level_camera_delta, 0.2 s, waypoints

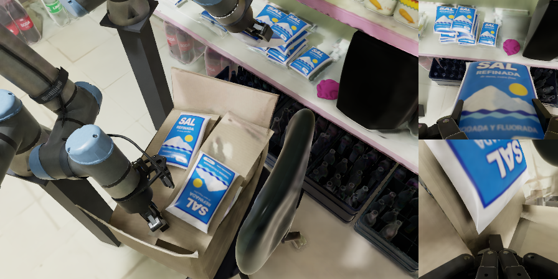R -188 845 299, 30 93 -20, 48 -33 -81, 0. L 50 669 741, 33 83 45, 80 0 -59, 73. Camera 1222, -8 84 53, 100 9 0

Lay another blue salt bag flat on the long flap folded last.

R500500500500500500501 L476469440495498503465
